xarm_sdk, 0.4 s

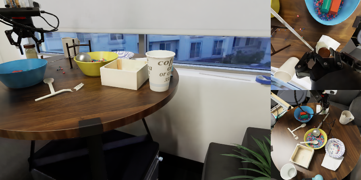R 397 401 74, 0 -1 -100, -93 36 -1, 61. Camera 153 -481 245, 64 64 -42, 70 -72 -2
arm.set_servo_cartesian([396.9, 400.7, 74.5, -179.7, -0.4, -111.4])
arm.set_gripper_position(595)

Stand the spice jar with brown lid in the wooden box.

arm.set_servo_cartesian([397.3, 400.5, 75.1, -179.6, -0.4, -111.4])
arm.set_gripper_position(31)
